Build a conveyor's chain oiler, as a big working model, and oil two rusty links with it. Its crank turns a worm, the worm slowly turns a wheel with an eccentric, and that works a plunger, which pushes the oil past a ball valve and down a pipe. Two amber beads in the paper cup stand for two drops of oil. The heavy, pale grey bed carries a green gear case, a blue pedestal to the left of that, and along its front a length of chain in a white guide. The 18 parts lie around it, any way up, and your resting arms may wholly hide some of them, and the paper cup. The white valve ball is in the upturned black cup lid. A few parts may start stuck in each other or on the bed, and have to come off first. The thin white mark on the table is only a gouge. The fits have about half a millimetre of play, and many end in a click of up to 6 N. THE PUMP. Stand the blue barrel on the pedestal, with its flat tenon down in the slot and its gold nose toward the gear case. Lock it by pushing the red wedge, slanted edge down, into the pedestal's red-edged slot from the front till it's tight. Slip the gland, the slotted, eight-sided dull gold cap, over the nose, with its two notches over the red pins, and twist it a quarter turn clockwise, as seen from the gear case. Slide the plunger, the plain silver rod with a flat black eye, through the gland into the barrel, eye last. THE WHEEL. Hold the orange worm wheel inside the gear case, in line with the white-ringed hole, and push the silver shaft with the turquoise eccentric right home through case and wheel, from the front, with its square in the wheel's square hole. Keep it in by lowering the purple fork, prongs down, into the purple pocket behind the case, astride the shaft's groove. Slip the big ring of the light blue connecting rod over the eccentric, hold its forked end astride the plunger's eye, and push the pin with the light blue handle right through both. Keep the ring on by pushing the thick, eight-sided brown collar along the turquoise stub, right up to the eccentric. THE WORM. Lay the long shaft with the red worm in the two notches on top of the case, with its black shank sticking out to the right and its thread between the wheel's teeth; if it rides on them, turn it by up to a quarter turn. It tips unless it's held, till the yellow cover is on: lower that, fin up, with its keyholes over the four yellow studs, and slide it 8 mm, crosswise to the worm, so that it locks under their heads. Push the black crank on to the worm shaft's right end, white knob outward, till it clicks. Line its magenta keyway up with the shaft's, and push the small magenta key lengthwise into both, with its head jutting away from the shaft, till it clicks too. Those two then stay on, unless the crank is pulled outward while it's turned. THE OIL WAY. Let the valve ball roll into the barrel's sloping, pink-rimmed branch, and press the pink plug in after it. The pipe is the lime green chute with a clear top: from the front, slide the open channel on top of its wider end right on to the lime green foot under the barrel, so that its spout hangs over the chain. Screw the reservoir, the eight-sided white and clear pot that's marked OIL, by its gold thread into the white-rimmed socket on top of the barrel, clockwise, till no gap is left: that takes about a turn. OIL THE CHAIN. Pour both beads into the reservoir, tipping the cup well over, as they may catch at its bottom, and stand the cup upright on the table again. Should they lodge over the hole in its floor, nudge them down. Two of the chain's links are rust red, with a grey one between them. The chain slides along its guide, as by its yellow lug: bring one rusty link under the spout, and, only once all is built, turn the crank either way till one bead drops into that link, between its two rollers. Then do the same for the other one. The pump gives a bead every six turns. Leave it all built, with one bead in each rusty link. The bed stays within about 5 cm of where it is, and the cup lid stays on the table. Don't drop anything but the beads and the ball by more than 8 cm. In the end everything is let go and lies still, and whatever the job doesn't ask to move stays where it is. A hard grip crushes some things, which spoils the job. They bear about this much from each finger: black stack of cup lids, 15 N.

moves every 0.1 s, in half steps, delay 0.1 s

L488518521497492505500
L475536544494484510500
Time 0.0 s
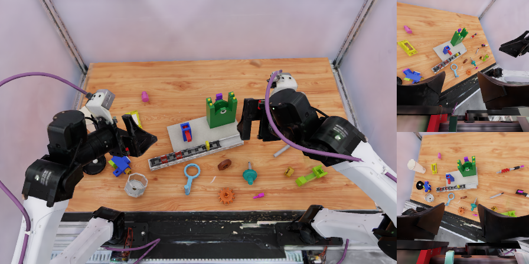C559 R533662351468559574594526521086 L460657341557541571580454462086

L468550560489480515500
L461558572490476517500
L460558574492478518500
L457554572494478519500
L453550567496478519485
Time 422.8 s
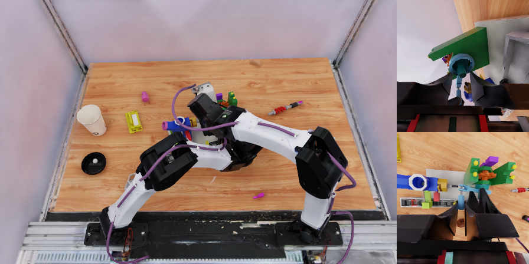C559 R504707380486572568595489531014 L516716392487526596471591471045

R491492504 L486494520502494501490
R492492502 L486494520502494501490
R492492502 L486494520502494501490
R492492502 L486494520502494501490
R492492502 L486494520502494501490
R492492502 L486494520502494501490
R492492502 L486494520502494501490
R492494502 L486494520502494501490
R494494503 L486494520502494501490
R492494502 L486494520502494501490
R492494502 L486494520502494501490
R494494503 L486494520502494501490
R491492500 L486492517502494501490
R489492496 L485490514502494501490
R488490493 L487488511502494501490
R489490491 L486486508502494501490
R489490487 L483486509502494501490
R488490484 L481486510502494501490
R488492484 L481488510503494502490
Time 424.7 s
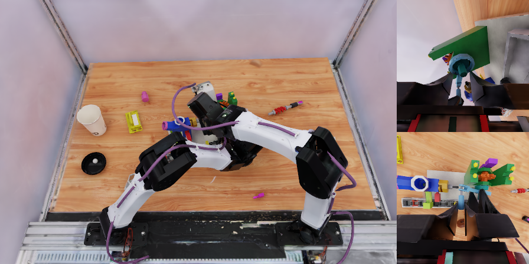C559 R504706380485571569595490531014 L515716391487527595472591470044

R490492485 L481488510503494502490
R491494483 L482490511503494502490
R491494483 L482490511503494502490
R491496483 L482492511503494502490
R493496484 L482492511503494502490
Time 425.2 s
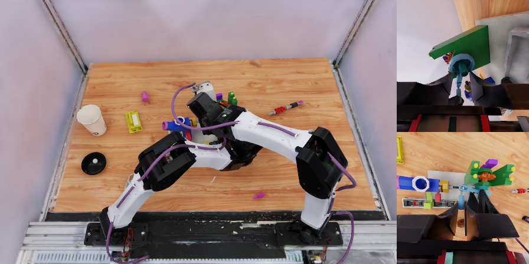C559 R503706380485571569595490531014 L515715391487527595472591470043

R493496484 L482492511502494504490
R493496487 L482494511502494504490
R493496487 L484494512502494504490
R493496487 L484494512502494504490
R493496487 L484494512502494504490
R493496487 L484494512502494504490
R493496487 L484494512502494504490
R493496487 L484494512502494504490
R493496487 L484494512502494504490
R493496487 L484494512502494504490
R494496483 L484494507502494504490
R496498479 L485496503502494504490
R496498475 L485498498503494506490
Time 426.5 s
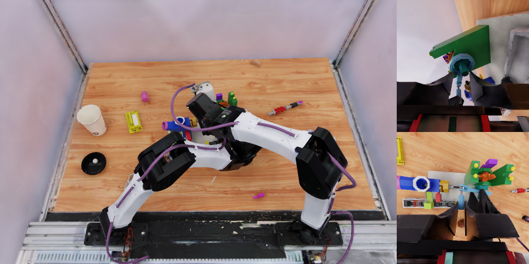C559 R503706380486571569595490530014 L515715391487527595473592471043

R498498471 L486498497503494506490
R498498471 L486500497503494506490
R499500474 L488502498502496505490
R500504475 L489504499502496505490
R527520481494504490490 L485498503504492505476
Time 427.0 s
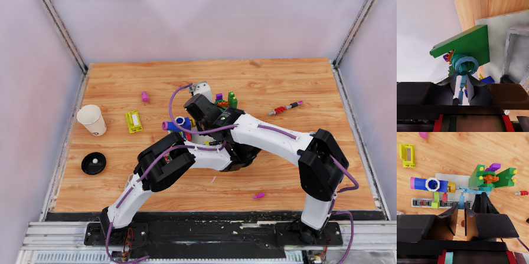C559 R499702379481568571594493532014 L515715390487527595472591470025

R526526483492504491490 L484498505504492505477
R528526483492504491490 L485498503505492503477
R526526483492504491490 L485498503503492502490
R526526483492502491490 L484498505503492502490
R526526483493502489490 L484498505504492505490
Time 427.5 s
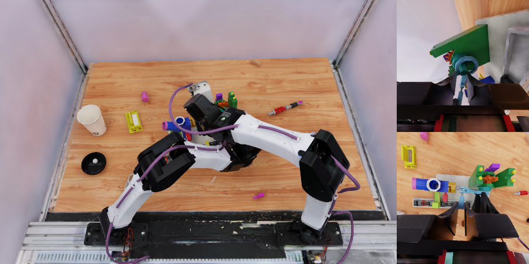C559 R499702378481567571595494531014 L515715390487527595472591470024

R524526486493502489490 L484498505505492503490
R523526488491502488490 L484498505505492503490
R523526488492500486490 L484498505503492502490
R523524488492500486490 L484498505504492505490
R522524489492500486490 L484498505505492503490
R522524489493500487490 L484498505504492505490
R522524489493500487490 L484498505502492504490
R520524488493500487490 L484498505502492504490
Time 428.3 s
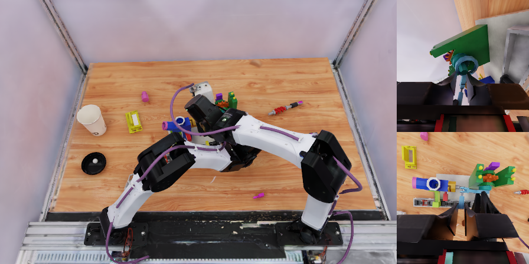C559 R500702378480567571595495531014 L515715390487527595472591470024

R519522490493500489490 L484498505504492505490
R517520494494502490490 L485498506504494505490
R515518497496502491490 L485498506503494506490
R514516499495502493490 L483498506503494506490
R512514500497502494490 L484498507503494506490
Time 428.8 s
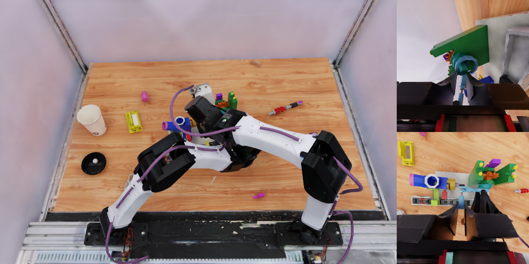C559 R500703377481569570595493532013 L515715390487527595474592470023

R511512501497502494490 L484498507503494506490
R508512502 L484498507503494506490
R508510502 L484498507503494506490
R506510501 L484498507503494506490
R505508503 L484498507503494506490
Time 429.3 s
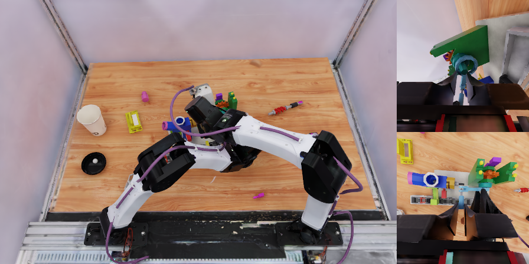C559 R501703376482569570595493532013 L515715390487527595474592471023

R505508503 L483498506503494506490
R505508503 L483498506503494506490
R505508503 L483498506503494506490
R505508503 L484498507502494508490
R505506503 L484498507502494508490
R505506503 L484498507502494508490
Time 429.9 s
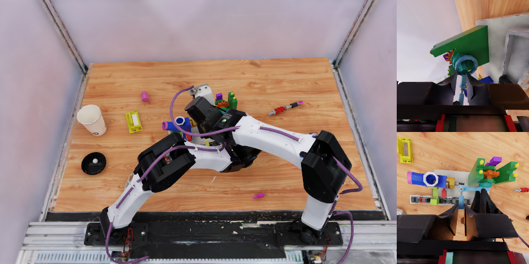C559 R501704376482570569594493532013 L515715390487527596474592471023

R505506503 L484498507502494508490
R505506503 L486498504502494508490
R505504503 L489498503502496508490
R503504502 L489498503502496508490
R503504502 L489498503502496508490
R504502500 L489498503502496508490
R504502500 L489498503502496508490
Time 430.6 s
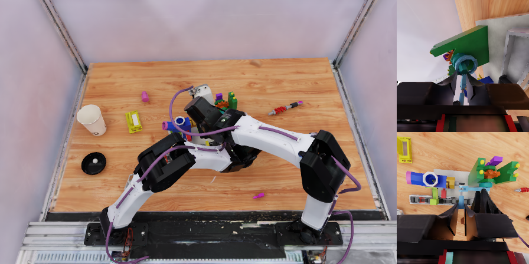C559 R501704376482570569594492532013 L515715390488527596475592471023

L489498503502496508490
L489498503501496507490
L492498502502496505490
L497502501499498502514
L503504499499500497513
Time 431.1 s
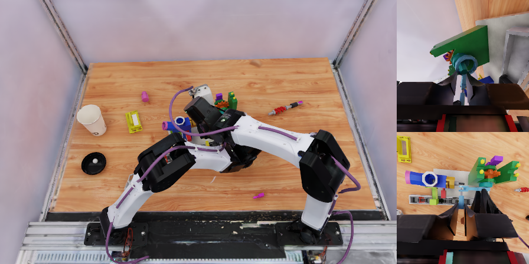C559 R501704376483570569594492532013 L515715390488527596473592471022

L505504496499500497523
R494490506504500505490 L495498493502496497512
R487484511508500509490 L487496490503490499508
R486482513508500509490 L487494486504490500500
R484482512508500509490 L488500489507494499528
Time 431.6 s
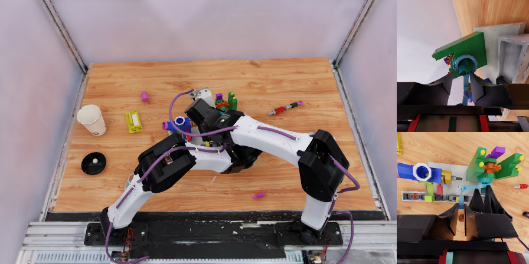C559 R503707374486574566594489532013 L518716389493529595474592470044

R486478513508500509490 L490504490510496499528
R486478513508500509490 L488510493514498496520
R484478512507500511490 L494512494515502494500
R485480510507498511490 L495510497516502493500
R487482507507498508490 L498508499514502492500
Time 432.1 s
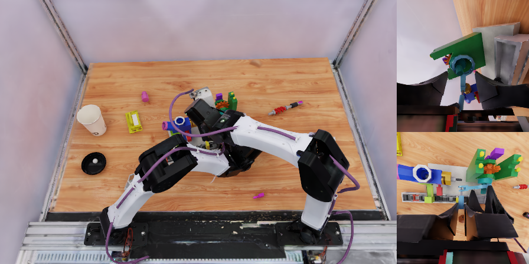C559 R503707375486573567594489532013 L518718389495526597473593474072

R491486504503498506490 L498504499512502491500
R495486502 L498502499512502491500
R497488501 L497502498508498493500
R497490498 L495502497507496495500
R497494498 L493500496505494496500
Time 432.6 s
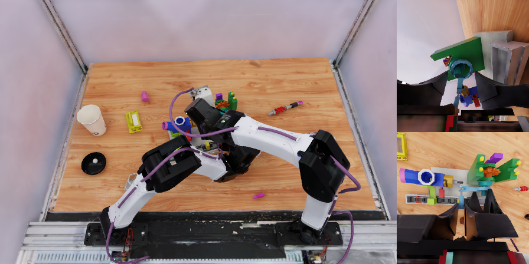C559 R502705376484571569594491532013 L519720389501520598474595480072

R497498498 L491498495503494495500
L490500494502494497500
L490502494502494497500
L490502494501494498500
L490500494501494498500
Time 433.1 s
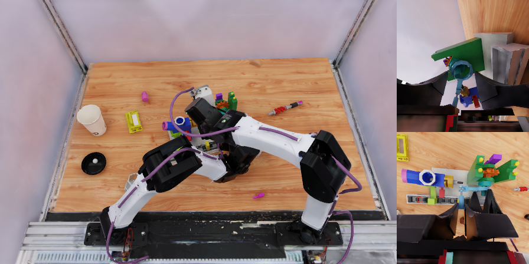C559 R502705376484570569594491532013 L519720389501519598475595481072

L490500497501494498500
L492500498
L494500499
hold
hold
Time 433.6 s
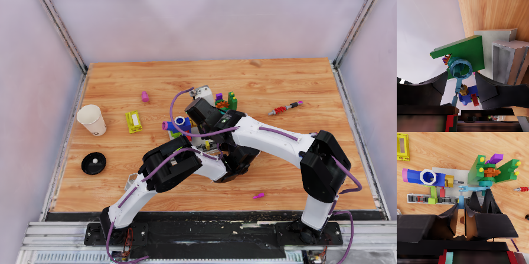C559 R502705376483571569594491532013 L518720389498519598477595482072

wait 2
L499500506
L497500510
L497500514
L496498516
L495498520
L498498520
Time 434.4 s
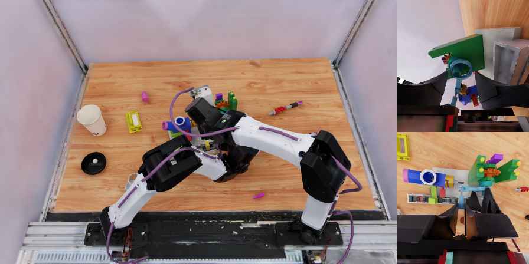C559 R501705376483571569594492532013 L516720390497518598477596481072

L503498515
L507498511
L511498509500506500460
L512498507500506500460
L510496506500504500460
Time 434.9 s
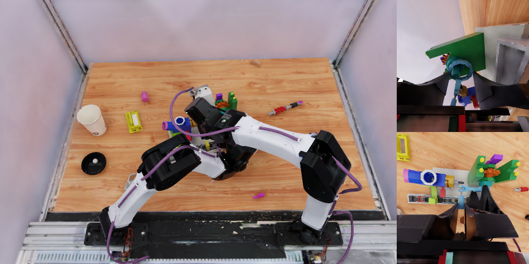C559 R501705376483571569594492532013 L515720391496519598478596481060

L509500505500504500460
L507500504500502500460
L507500504500502500460
L505498503
L505496503
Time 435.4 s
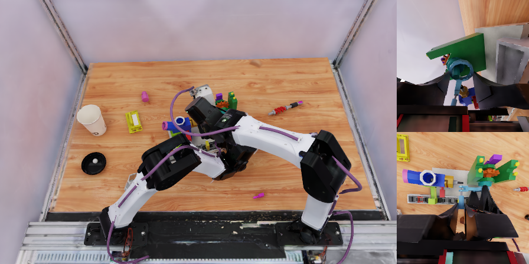C559 R502705376483571569594491532013 L516720391497519598476595481059

L505496503
L505498503
L505496503
L503496502
L503496502
L503498502
L503498502
L503496502
L503498502
L503498502
L503498502
R501500494 L503498502
R503500486498498499490 L503498502
R506498481 L503498502
R508496474 L503498502
R509496473 L503498502
R510494466
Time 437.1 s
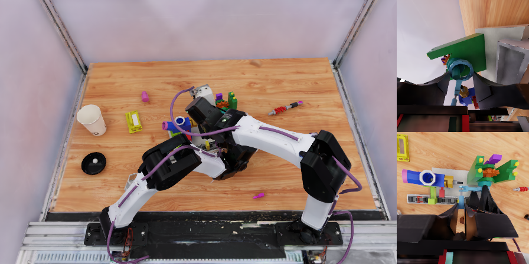C559 R502705376484571569594491532013 L516719392497518598477595481059

R508494461
R507494458 L497502498
R505494459 L495504497
R503496463 L495504497
R501496466 L495504497
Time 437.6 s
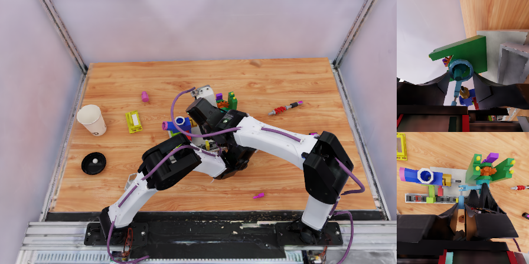C559 R503704375485570569594490531013 L517719392498518598477596482059

R501496466 L495504497
R501496466 L495504497
R501496466 L495504497
R499496469 L494504499
R495496476 L494504499
R492496486 L493504501
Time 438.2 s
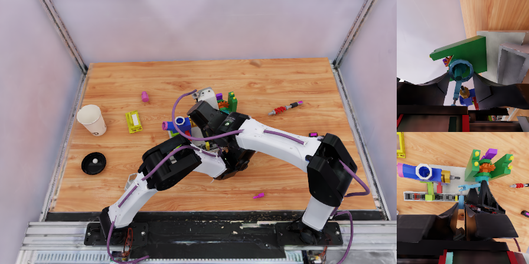C559 R505704373486570570594489531013 L517719392498518598477596482059

R491498488 L493504501
R492498491 L493506501
R491498492 L495506502
R492500493 L494506503
R491500495 L495506504
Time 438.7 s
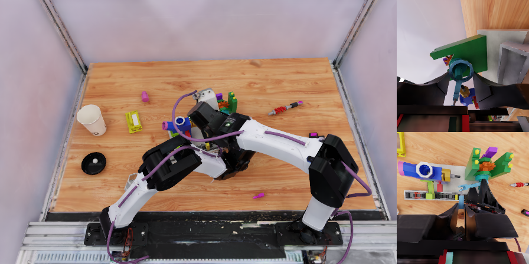C559 R505703372486571569594489531013 L517718391497517598477596482059

R491500495 L495506504
R491500495 L495506504
R491500495 L495508504
R492500498 L495506504
R492500498 L495508504
R492500498 L495508504
R492500498 L495508504
R492500498 L495506504
R492500498 L495506504
R492500498 L495506504
R492500498 L495506504
R492500498 L497506505
R494498499 L497506505
R494498499 L497506505
R493498505 L497504505500504500490
R491498511 L499502506502506501490
R490496517 L501500507502508501490
R489494524 L502498508503508502490
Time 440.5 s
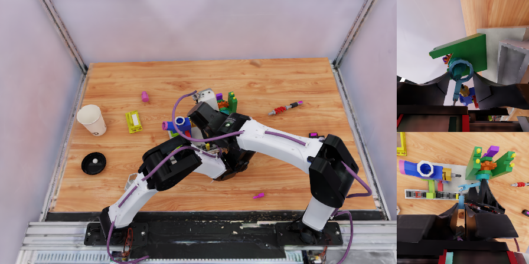C559 R505704371485571568594490532013 L516719391497517599477596483059

R489494528501500498490 L506494510504510500490
R488492534 L507494511504512500490
R486494541 L509494512504512500490
R486498545 L509498512504514500490
R486498549 L511496513504514500490
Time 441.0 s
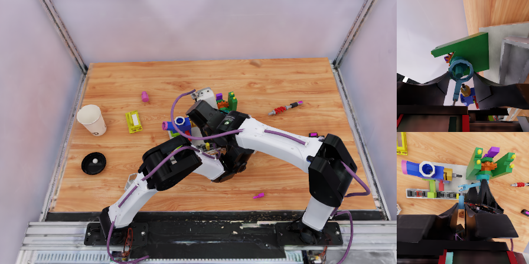C559 R504703371485572567594489532013 L516718391499514599475596486059

R484498553 L511496513504514500490
R485498551 L511496513503512499490
R486498549 L509496512503510499490
R486498545506502501490 L510498510503508499490
R486498545506502501490 L510498510501508498490
